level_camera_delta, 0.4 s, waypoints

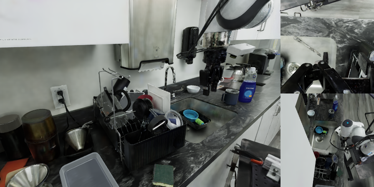R 276 197 547, 4 100 -1, -78 3 -63, 57. Camera 622, 0 35 94, 100 1 0

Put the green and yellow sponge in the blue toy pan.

R369536362520536514499
